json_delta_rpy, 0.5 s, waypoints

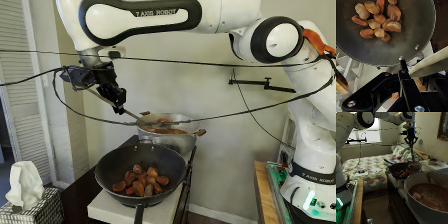R 650 198 374, -12 -35 -93, 95 -31 0, 20. Camera 287 678 537, 34 -90 -27, -93 -36 4

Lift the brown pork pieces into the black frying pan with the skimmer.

{"arm": {"position": {"x": -27.2, "y": 83.3, "z": 52.8}, "rotation": {"roll": 26.9, "pitch": -4.3, "yaw": 5.4}, "grip": 0.00}}
